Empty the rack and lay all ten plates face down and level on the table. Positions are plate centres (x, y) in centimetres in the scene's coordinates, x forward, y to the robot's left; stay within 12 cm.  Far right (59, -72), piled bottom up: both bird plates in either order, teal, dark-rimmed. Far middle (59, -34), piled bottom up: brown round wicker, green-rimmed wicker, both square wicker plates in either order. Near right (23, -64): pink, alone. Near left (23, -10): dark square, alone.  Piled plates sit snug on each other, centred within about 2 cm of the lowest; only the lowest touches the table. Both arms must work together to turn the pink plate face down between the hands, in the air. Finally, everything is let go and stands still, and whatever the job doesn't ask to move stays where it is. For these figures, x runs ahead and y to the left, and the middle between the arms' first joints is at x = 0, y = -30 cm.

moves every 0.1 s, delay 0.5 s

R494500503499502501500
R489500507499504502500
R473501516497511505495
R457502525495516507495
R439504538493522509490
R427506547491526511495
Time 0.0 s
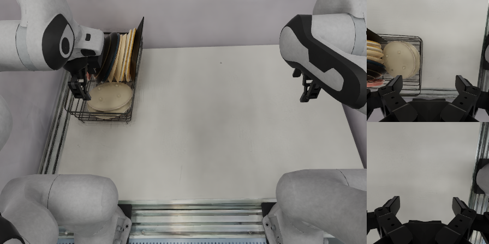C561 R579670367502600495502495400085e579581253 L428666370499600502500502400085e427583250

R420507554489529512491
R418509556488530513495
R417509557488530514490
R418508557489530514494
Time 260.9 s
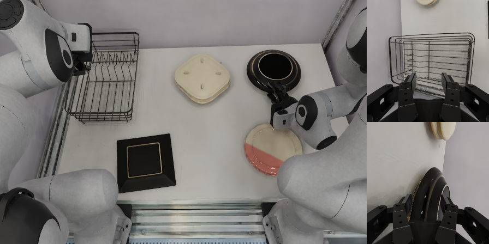C561 R580733413470537588489407535048e599594336 L422663394506590544501544410042e437583252

R499493507
R499493507
R498493502
R498492498
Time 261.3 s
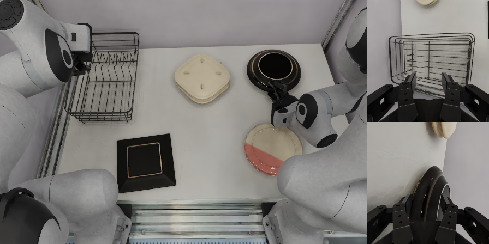C561 R581733414470538588488407536048e599594336 L422663394506590544501544410042e437583252

R497491492
R497491488
R497491488
R497492488
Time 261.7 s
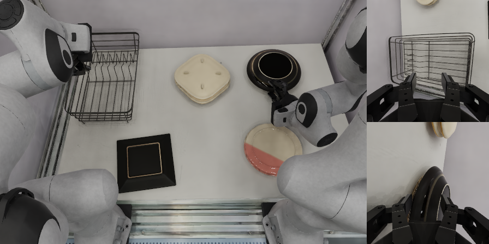C561 R581733415470538588488408536048e599593336 L422663394506590544501544410042e437583252

R497493489
R497493489
R497493490
R497493490
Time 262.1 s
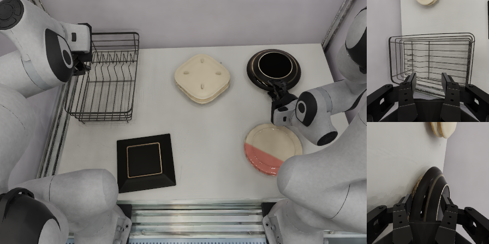C561 R580733415470538587488408537048e598593336 L422663394506590544501544410042e437583252

R497493491
R497494493
R498496496
hold
hold
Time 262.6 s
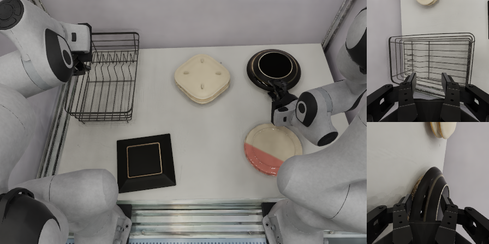C561 R580732414470539587488408537048e598592335 L422663394506590544501544410042e437583252

R500503502
R500503502
R500503502
R500503502
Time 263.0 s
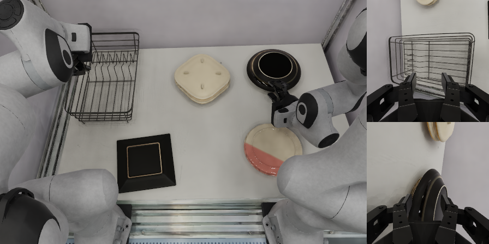C561 R580730412470539587488408537048e597590333 L422663394506590544501544410042e437583252

R500503502
R500503502
R500503502
R500503502
R500503502
R500503502
R500503502
R501502501
R501501501
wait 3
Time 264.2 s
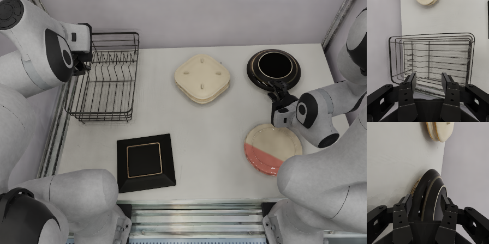C561 R579730412470539587489408537048e597590333 L422663394506590544501544410042e437583252

hold
R501494498
R501487497
R502470493
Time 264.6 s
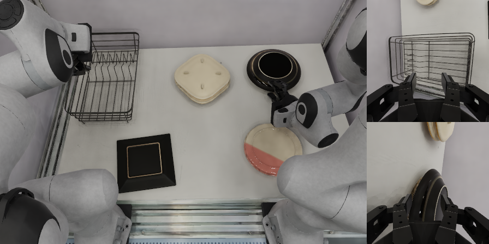C561 R579731412470539587489408537048e597590333 L422663394506590544501544410042e437583252

R503452490
R501435485
R498423481
R491419479
R487419478
R484427478
R484436479
R488453481
